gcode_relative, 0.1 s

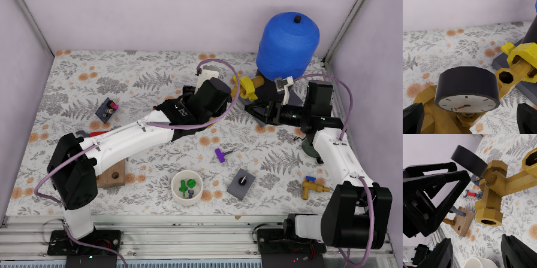R 321 -172 251, 37 89 -27, 48 -43 -77, 38. L 374 -49 255, 84 -18 -52, -19 -98 4, 75. Camera -161 4 956, 49 -4 -87, -1 -100 4

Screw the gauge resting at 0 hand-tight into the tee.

T1 G91 G1 X0.0 Y0.0 Z0.0 A0.0 B0.0 C0.0 S38.5
T2 G91 G1 X2.5 Y-0.5 Z-1.4 A0.0 B0.0 C0.0 S76.3
